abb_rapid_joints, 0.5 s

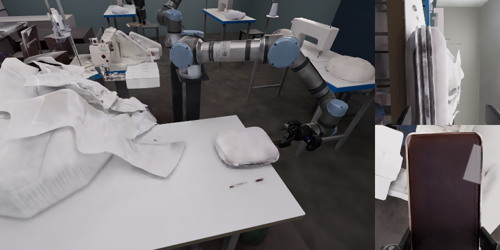R joints -65 -48 -141 -81 90 7, 240 -341 293, 0 0 -100, 30 -95 0, 81. L joints 61 -173 -49 -143 58 92, -286 775 17, 100 5 7, -7 0 100, 88. Camera 251 1348 616, -17 -77 -62, -98 21 0
T_ROB_R: MoveAbsJ [-65.2,-48.1,-140.9,-81.1,90.2,7.0], vmax, fine, tool0;
T_ROB_R: g_MoveTo 81.1;
T_ROB_L: MoveAbsJ [61.3,-172.7,-49.2,-142.6,58.4,92.0], vmax, fine, tool0;
T_ROB_L: g_MoveTo 87.6;

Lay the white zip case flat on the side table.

T_ROB_R: g_MoveTo 41.4;
T_ROB_L: MoveAbsJ [60.5,-167.9,-56.2,-140.3,57.6,92.1], vmax, fine, tool0;
